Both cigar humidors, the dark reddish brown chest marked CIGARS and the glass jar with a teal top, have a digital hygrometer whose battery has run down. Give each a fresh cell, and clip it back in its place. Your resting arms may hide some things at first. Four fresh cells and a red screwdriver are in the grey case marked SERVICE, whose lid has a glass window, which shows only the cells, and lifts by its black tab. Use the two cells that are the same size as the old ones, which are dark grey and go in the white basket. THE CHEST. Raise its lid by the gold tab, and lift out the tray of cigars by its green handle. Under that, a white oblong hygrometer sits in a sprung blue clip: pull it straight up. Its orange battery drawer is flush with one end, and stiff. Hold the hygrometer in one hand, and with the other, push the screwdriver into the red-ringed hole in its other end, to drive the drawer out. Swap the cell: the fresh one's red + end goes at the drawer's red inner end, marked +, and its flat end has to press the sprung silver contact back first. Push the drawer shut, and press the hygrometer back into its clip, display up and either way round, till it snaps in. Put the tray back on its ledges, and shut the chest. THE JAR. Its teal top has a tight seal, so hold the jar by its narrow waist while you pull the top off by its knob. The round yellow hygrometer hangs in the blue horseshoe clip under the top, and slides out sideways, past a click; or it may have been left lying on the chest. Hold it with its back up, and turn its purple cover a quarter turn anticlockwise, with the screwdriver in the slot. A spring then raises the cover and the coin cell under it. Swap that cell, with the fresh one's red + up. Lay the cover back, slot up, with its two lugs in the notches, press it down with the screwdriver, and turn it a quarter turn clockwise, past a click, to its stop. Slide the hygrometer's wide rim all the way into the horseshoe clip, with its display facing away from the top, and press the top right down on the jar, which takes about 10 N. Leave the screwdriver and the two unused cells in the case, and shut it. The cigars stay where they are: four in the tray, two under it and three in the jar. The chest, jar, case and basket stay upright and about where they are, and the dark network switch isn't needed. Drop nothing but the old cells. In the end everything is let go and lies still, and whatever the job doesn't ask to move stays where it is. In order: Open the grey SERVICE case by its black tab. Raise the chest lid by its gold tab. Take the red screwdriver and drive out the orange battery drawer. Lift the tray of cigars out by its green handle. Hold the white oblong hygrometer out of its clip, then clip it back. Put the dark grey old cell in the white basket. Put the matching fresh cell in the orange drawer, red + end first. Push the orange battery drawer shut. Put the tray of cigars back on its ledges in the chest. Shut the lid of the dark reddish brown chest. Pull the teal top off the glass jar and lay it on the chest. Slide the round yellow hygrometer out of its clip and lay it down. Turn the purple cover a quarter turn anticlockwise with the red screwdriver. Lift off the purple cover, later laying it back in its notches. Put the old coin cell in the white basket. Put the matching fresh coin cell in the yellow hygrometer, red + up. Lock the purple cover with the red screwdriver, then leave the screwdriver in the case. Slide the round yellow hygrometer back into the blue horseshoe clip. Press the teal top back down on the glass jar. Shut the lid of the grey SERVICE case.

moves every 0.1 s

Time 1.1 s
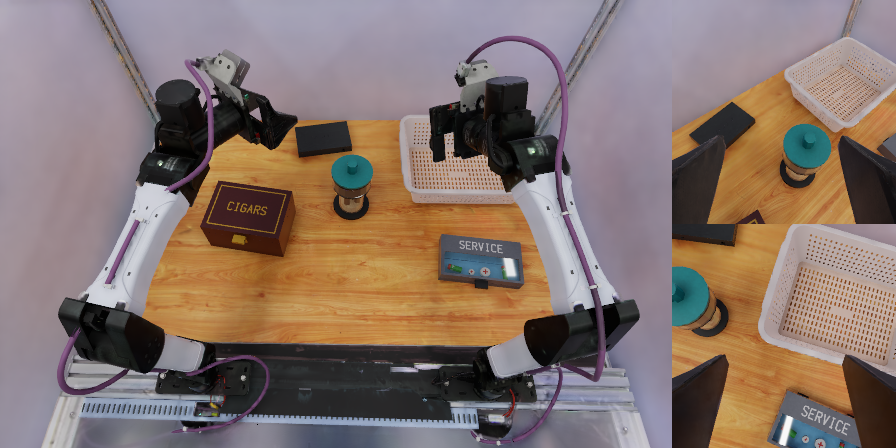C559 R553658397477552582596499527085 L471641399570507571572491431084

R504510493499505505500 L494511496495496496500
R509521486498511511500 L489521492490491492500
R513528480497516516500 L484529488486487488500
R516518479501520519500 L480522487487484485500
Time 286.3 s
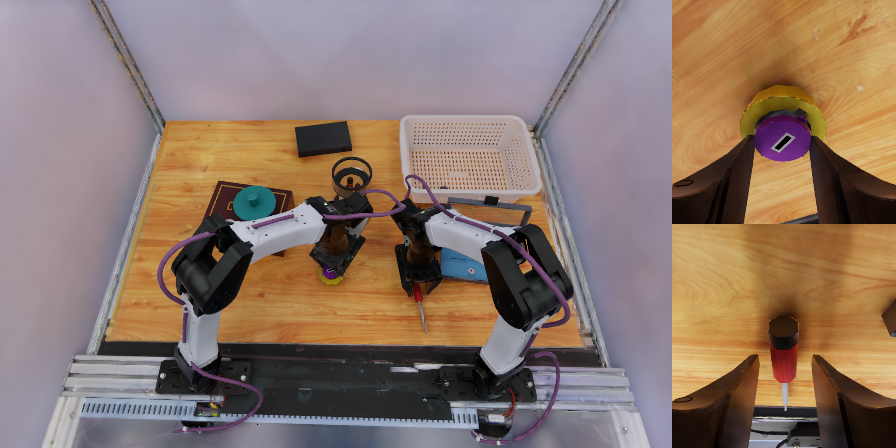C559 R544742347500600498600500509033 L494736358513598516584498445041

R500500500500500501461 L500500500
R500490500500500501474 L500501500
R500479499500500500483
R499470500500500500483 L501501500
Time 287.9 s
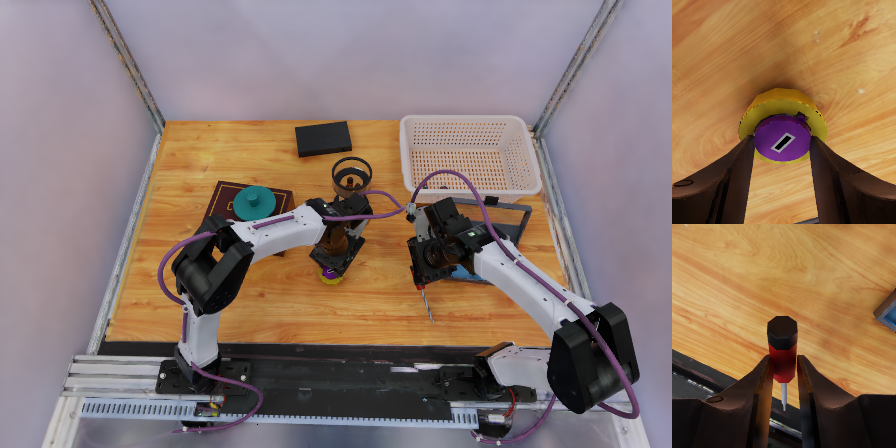C559 R541723348468591527590521537017 L494737358513598517584498445041

R480475515523484519490
R479474516524484519490
R478473516524483520490
R478472516525483520490
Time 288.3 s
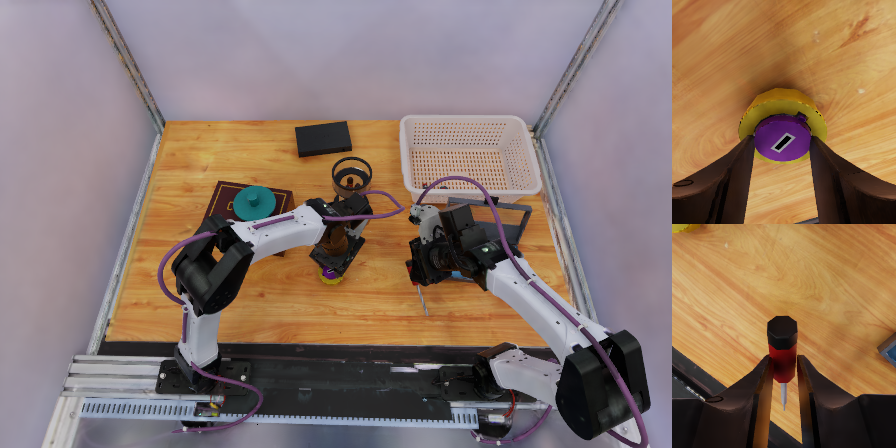C559 R538720350449578537580527553017 L494737358513598517584498445041

R478471516525483520490
R477469516526483520490
R476468515527482521490
R476467515527482521490
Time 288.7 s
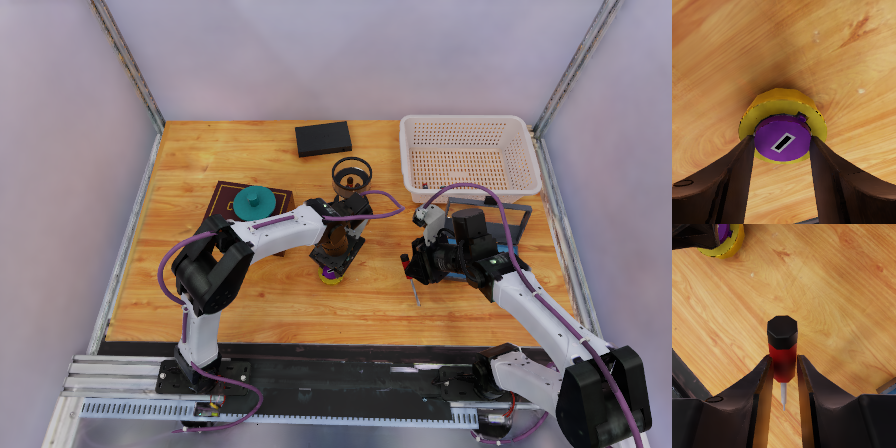C559 R534717353433562541568529567017 L494737358513598517584498445041

R476465514528482521490
R477463514528482521490
R477462513529482521490
R478461512529482521490
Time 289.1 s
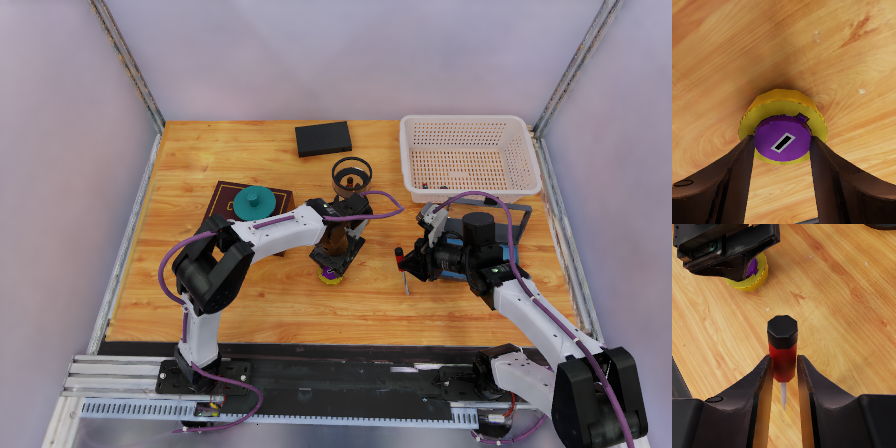C559 R531714355421545542557527578017 L494737358513598517584498445041

R479462510529482520490
R483467508523485515490
R485467506522486514490
R486467505520487513490
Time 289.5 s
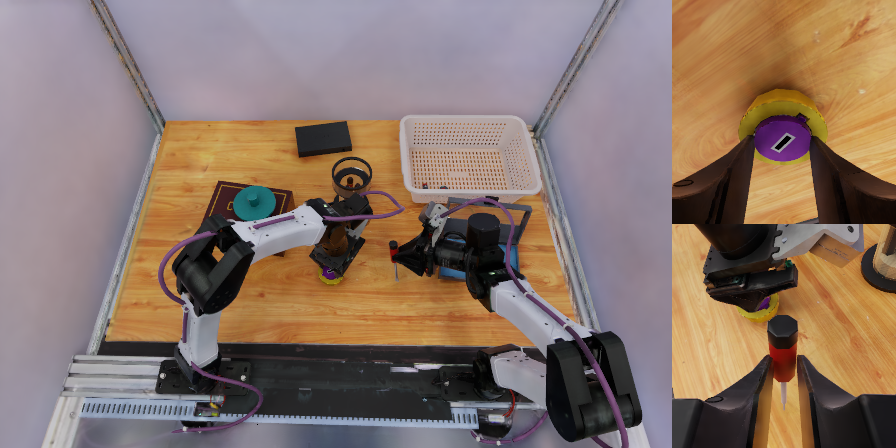C559 R527708358411524537542518589017 L494737358513598517584498445041

R488471504519488513490
R490476501515491510490
R491475501515491510490
R491474501515491511490
